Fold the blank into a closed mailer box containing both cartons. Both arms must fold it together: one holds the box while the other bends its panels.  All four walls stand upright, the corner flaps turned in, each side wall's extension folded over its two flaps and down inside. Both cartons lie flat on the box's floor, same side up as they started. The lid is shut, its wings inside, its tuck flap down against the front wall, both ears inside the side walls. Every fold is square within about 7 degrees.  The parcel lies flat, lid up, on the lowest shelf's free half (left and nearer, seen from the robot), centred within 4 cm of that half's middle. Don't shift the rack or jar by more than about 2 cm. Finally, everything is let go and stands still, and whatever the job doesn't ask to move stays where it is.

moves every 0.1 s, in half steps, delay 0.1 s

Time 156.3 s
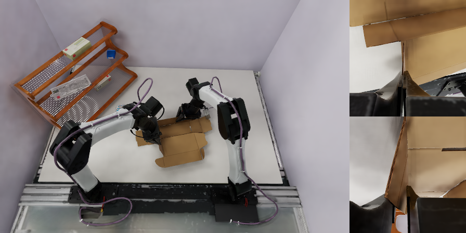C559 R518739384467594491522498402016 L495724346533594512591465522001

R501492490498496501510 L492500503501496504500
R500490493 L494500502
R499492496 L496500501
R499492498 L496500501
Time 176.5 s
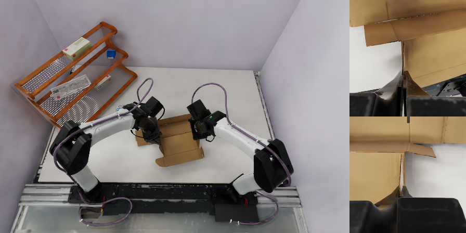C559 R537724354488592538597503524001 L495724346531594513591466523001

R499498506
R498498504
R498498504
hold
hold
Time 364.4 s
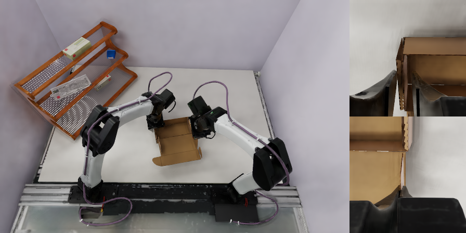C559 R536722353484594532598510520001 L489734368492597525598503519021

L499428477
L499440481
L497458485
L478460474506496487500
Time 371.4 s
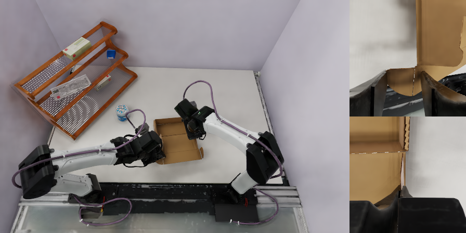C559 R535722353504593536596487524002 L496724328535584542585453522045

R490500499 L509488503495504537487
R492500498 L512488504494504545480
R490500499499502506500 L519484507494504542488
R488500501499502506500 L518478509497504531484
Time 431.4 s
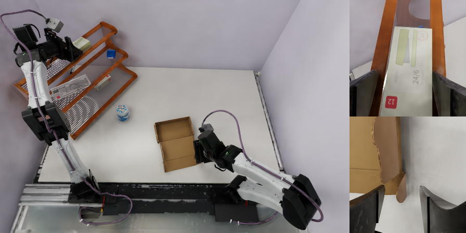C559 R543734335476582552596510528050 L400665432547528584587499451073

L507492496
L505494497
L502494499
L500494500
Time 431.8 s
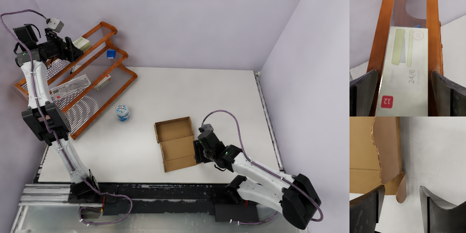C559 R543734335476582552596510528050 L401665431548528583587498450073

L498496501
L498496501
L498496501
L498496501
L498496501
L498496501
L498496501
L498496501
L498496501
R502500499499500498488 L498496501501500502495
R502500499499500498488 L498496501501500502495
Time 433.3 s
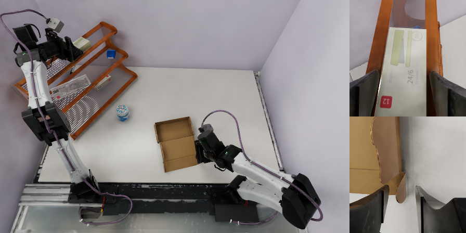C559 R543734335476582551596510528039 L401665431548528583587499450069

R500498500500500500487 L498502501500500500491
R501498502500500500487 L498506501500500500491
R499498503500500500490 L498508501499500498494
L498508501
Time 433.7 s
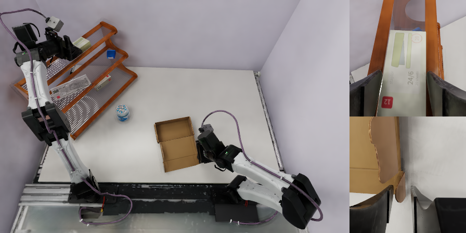C559 R543734335477583551596510528026 L401664431548527583587500450061

R499496503 L498508501
R499496503 L501508502
R499496503503500501487 L501508502499500498491
R498494504503500501487 L501508502499500498491
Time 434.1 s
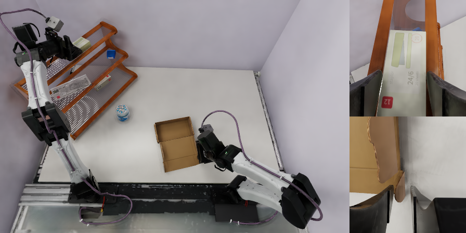C559 R543735335477583551596509528024 L401664431548527583587500450060

R498494504503500501491 L500504500499500498494
R498494504
R498494504
R498496504
R498496504501500502487 L500500500500498500492
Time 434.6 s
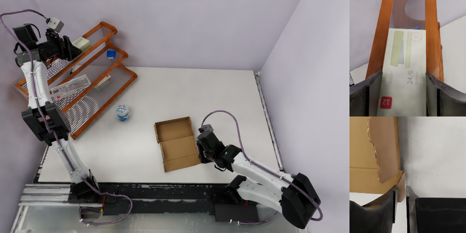C559 R543735335477583551596509528013 L401665431549528583586499450053

R498496504501500502487 L500500500500498500492
R498496504501500502494 L500500500500498500492
R498496504
R498496501
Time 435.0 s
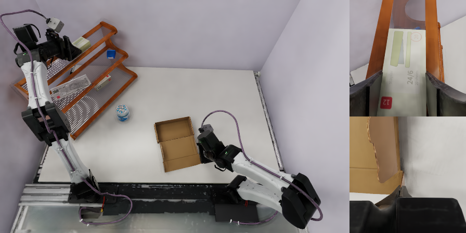C559 R543734335477583551596509528001 L401665432549527583586499450052

hold
hold
hold
hold
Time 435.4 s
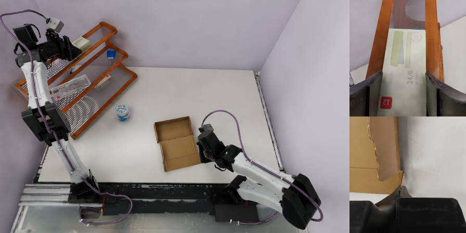C559 R543734335477583551596510528001 L401665432548527583587499450052

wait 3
R500500500500500500514 L497488499
R500500500500500500514 L499478498
R500500500500500500513 L500470500
L499472503
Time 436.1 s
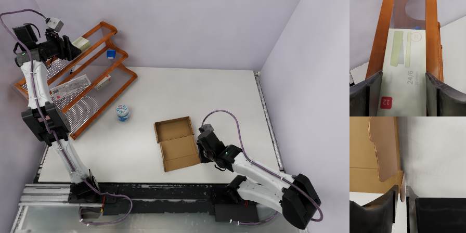C559 R543734335477583551596510528014 L401663431548528583587499451052

R500500500500500500514 L498482508
R500500500500500500514 L498500511
R500500500500500500510 L496506512494502499490
L497504514
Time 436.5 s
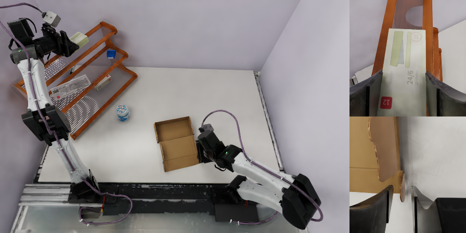C559 R543734335477583551596510528028 L401657430547526584587501451052

L499502513
L498508511
L499516510
L499520513
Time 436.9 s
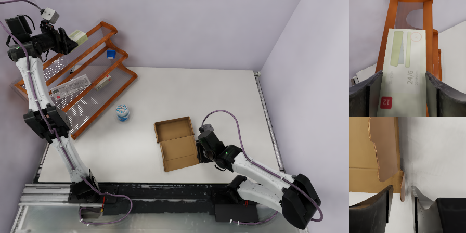C559 R543734335477583551596510528028 L401654430547527584587500451052

L497522514
L498520516
L498516516
L497514514
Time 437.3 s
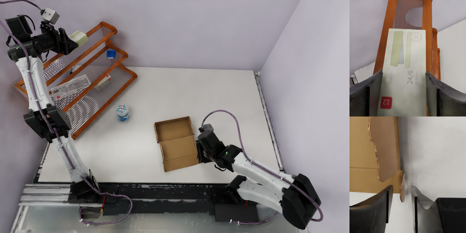C559 R543734335477583551596510528028 L401655430547528584587499451052

L501508509
hold
L503492498
L503492498
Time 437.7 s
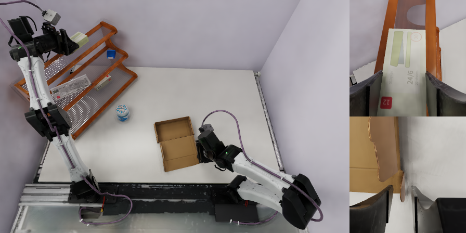C559 R543734335477583551596510528028 L401658432547529583587498451052

L501492497
L501492497
L501492497
L501492497
L501492497
L501494497
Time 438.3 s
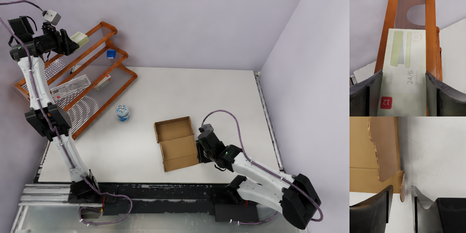C559 R543734335477583551596510528028 L401658432547529583587499451052

L501492497
R500500500500500500517 L521490474
R500502500500500500517 L540486452
R500500500500500500512 L551482440
R500502500501500497500 L561458433509500503490
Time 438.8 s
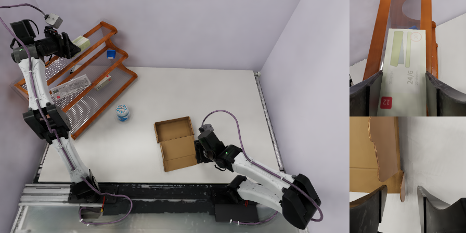C559 R543734335477583551596510528044 L404661428548531582587495450052

R500502500501502494500 L559454437514498503490
R500502500501502494500 L551474442508496502490
R500502500502504492500 L545498444503496501490
R499502498502504492500 L542516448500498500490
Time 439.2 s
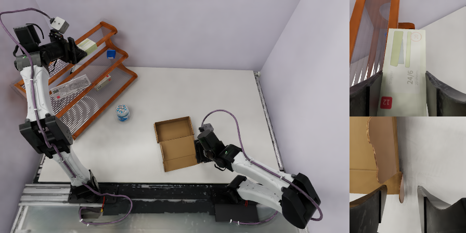C559 R543734336478583552596508527044 L414654416551528581585500447052

R498502497501504490500 L541530446497498499490
R502504496499506491500 L545538444496502501490
R504504495499506491500 L545538444498502501490
R506504494499508491500 L543542442499504503490
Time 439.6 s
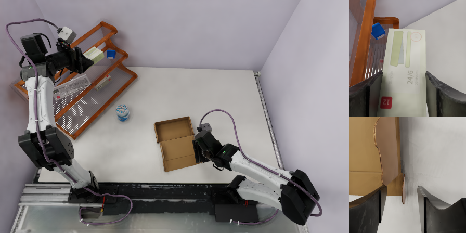C559 R543733336481583553596505527044 L423658406554528579583499444052

R506504494499506491500 L530536458
R504506495499506491500 L530538461499504503490
R506506494499506491500 L533544459501506504490
R506506494501506490500 L541558446498508504490
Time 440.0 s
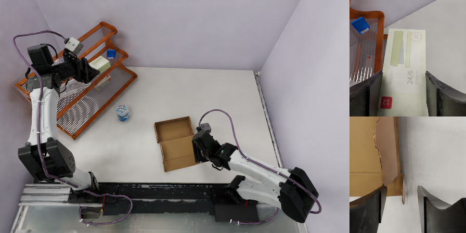C559 R543733336484583553597502525044 L429662398557529577581499441052

R506504494499506491500 L535548458497508502490
R504504495500504493500 L533544459501508502490
R506504494499504496500 L531550460501510502490
R506506494 L541570446498512501490
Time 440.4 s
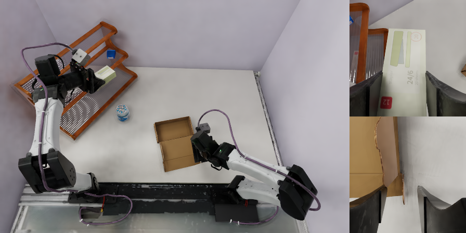C559 R542733336486583554597500524044 L435668390560530574578499438052

R506506494 L535554458498512501490
R505506497 L533552459503512501490
R504506495 L531556460504514499490
R502504496 L536574450502516499490
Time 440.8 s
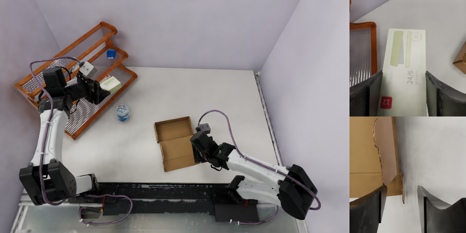C559 R543733336488583554597499523044 L440675383563531571575500434052

R502504496 L532560462499516498490
R503504498 L529558464501516497490
R502504499 L529562464503516498490
R502504499 L533582452501518497490
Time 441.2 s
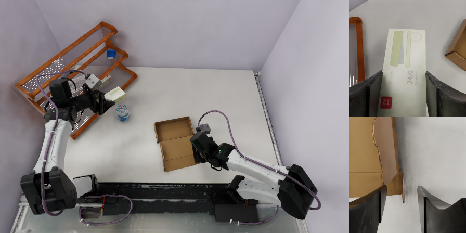C559 R543734336488583554597499523044 L444684376568530567570500429052

R502504499 L528568460501516497490
L528564462503516498490
L528566462503516498490
L535580451502520496490
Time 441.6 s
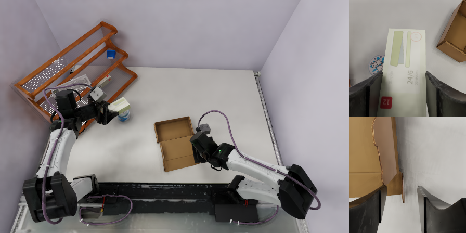C559 R543734336488583554597499523044 L448693370572530562565500424052

L528566460501516497490
L528566462501516497490
L526570463503516498490
L525576462502516496490
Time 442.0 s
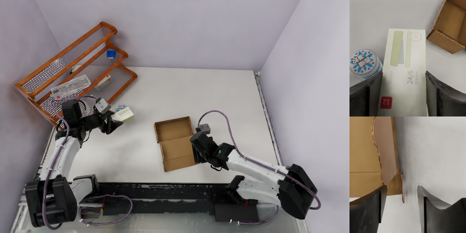C559 R543734335488583554597499523044 L451703364577529557560500420052

L523588466501512497490
L519586475501510497490
L516566485502506499490
L512564489
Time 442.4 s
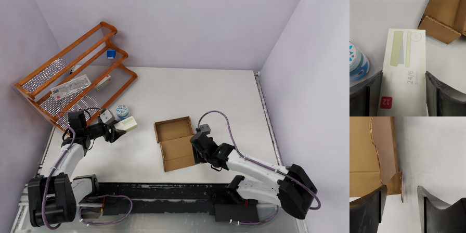C559 R543734335489584554597499523044 L454714359580528554556500417052

L507556493
L506562494
L504554492
L504544492
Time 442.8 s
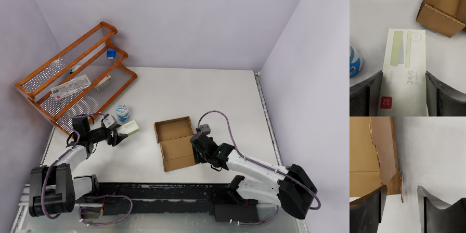C559 R543734335489584554597499523044 L455722359580528553555501417052

L504536492
L505542489
L504546485492500498490
L506542487492500498490
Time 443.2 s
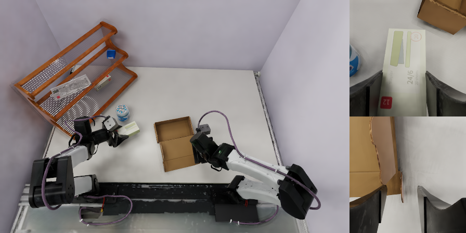C559 R543734335489584554597499523044 L455725360580527553555502416052

L506538487493500497490
L504538485493500497490
L505538482492500498490
L505530482492500498490
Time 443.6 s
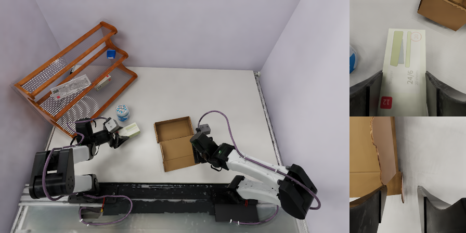C559 R543734335488583554597499523044 L455728360580526553555503416052

L503524483492500498490
L503522483492500498490
L504524481489500498490
L504526481489500498490
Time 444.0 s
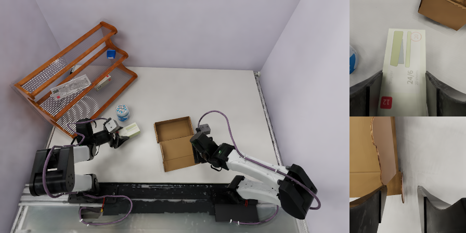C559 R543734335488583554597499523044 L455728360580526554555504416052

L504526481489500498490
L505524482489500498490
L502514489493500497490
L502504496
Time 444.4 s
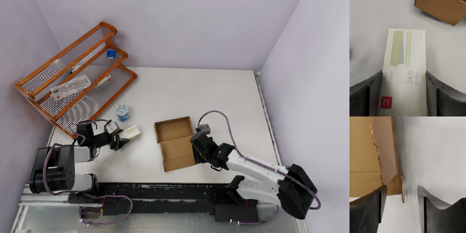C559 R543734335488583554597499523044 L456731358581527553554500416052

hold
hold
hold
hold
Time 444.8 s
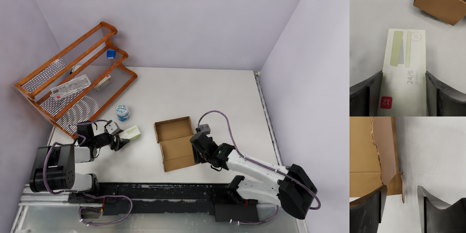C559 R543734335488583554597499523044 L456732358581527553555500416052

hold
R500500500500500500485 L499508498
R500500500500500500485 L499516498
R500500500500500500475 L499520498
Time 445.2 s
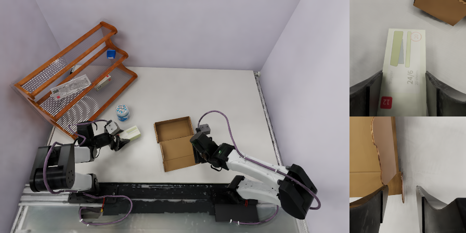C559 R543734335488583554597499523036 L456732358581527553555499416052

R500500500500500500485 L500518500
R500500500500500500489 L501510504
R500500500500500500484 L502508506507502503490
R500500500500500500485 L501510504506502501490
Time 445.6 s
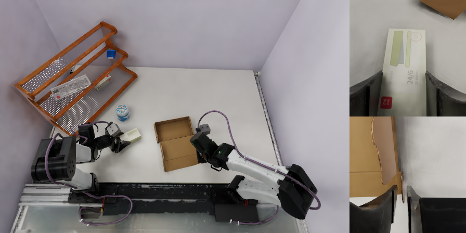C559 R543734335488583554597499523012 L456736357581528552555497416052

R500500500500500500492 L499508506506500501490
L498506504
L499500503506500501490
hold
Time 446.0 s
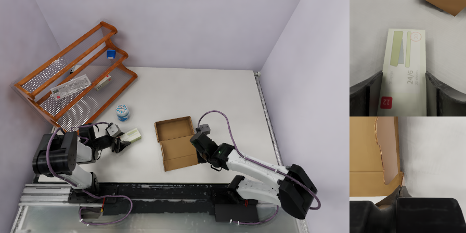C559 R543734335488583554597499523000 L456737357581527552555498416052

hold
hold
hold
R502500499499500498520 L498502501501500502514
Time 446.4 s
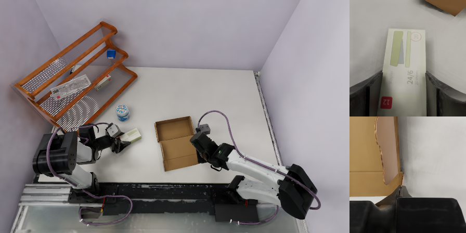C559 R543734335488583554597499523000 L456737357581527552555499416052

R502500499499500498520 L498502501501500502510
R502500499499500498518 L498500501501500502508
hold
hold
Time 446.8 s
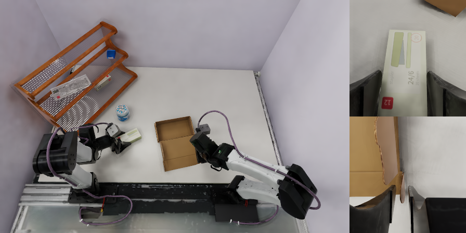C559 R543734335488583554597499523020 L456737358581527553555499416062

hold
hold
R500498500500500500520 L500502500498500501517
R500498500500500500520 L500502500498500501517
R500498500500500500515 L500500500500500500512
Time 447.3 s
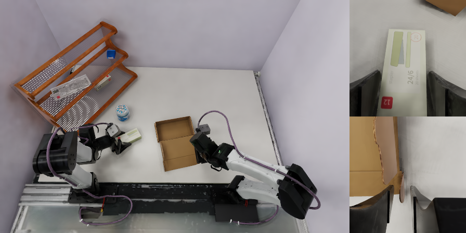C559 R543734335488584553597499523032 L456737357581527552554499416072

hold
L498498504
R499496503 L499498503
R498496504 L499498503
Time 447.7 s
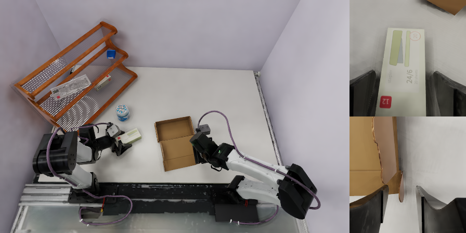C559 R543734335489584553597498523040 L456738357581528552554499416078

R497496502 L501488504493500514500
R497496502 L501480504483500528500
R498472494 L499472506477498542500
R502448484 L495484496465496549500
R499432488 L487518477450490552500
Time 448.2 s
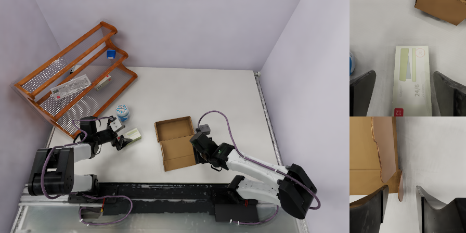C559 R544733335489584553597498523040 L458728361579534551552508415078

R498428494 L482534469443488555500
R498446511 L477532469447488554500
R498462526498504497500 L477522477456490553500
R494470538 L475522481463490549500
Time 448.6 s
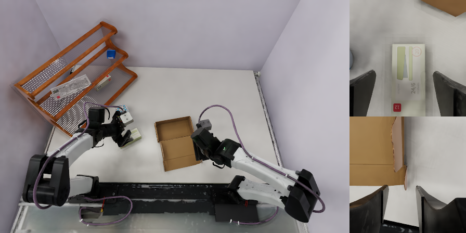C559 R542723335486583554597500525040 L459727360568559543551503414078

R492474542 L476526482465490545500
R488476537 L475524483472490538500
R487480530 L478518488476492533500
R491484525 L480512492482492527500
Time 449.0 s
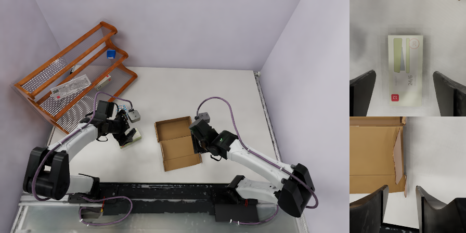C559 R540719341489584554597498523040 L459729359556576535551501414078

R491486523 L483508497484492523500
R493486522 L486506497487492520500
R492486520 L487504499488492518500
R492486520 L489504498489492517500
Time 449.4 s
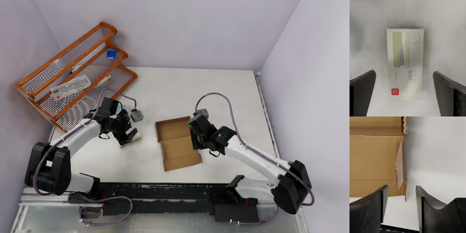C559 R539717344489584553597498524040 L458729358548582530551501414078

R494488516 L490504499490492514500
R495490511 L490502499486492522500
R497494507 L493500500481492529500
R496494505 L494500502483492525500
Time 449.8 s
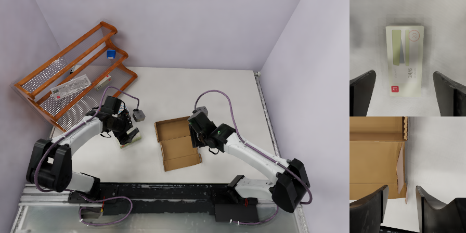C559 R539716346489584554597498524040 L458729358543586527551502414078

R496496505 L489504498487492520500
R496496505 L480508492490490514500
R498496504 L483506492492490510500
R499496503 L486504497494492506500
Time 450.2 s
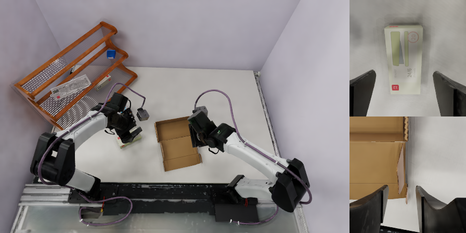C559 R538716346488584553597498524040 L459729358537590523550501413078

L490502499496492505500
L491502501496494505500
L495502503498494504500
hold
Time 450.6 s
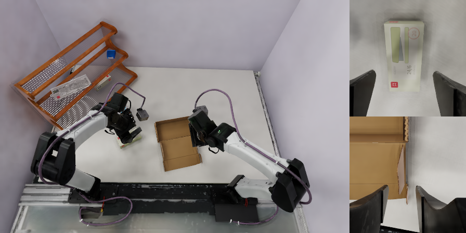C559 R538716346488584553597499524040 L458729358534591522552501415078

hold
hold
hold
hold
